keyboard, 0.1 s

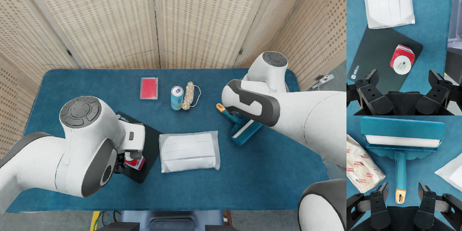R 281 743 355, -1 100 0, -72 -1 -69, 51. L -156 623 135, 1 100 0, -2 0 -100, 85. Camera 860, 0 92 40, 100 0 0

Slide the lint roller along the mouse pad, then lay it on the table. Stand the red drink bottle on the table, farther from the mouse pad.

-
